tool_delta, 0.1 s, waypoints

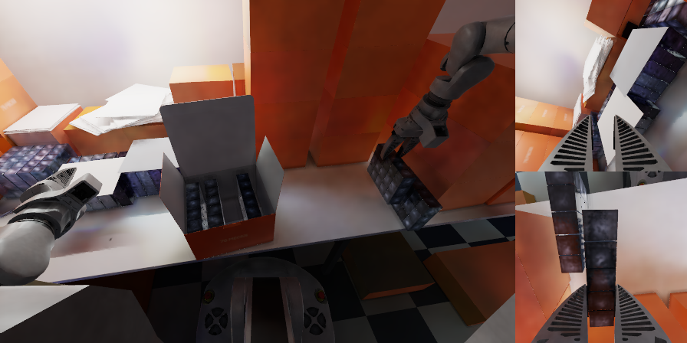R 489 496 589, 0 98 20, -100 1 -2, 46. L -479 398 385, -41 34 85, 45 88 -14, 36. Base. Head 0 44. Camera 682, 0 70 71, 100 1 0

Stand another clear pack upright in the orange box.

R500500499500500500489 L500500500500500499501 B500500499
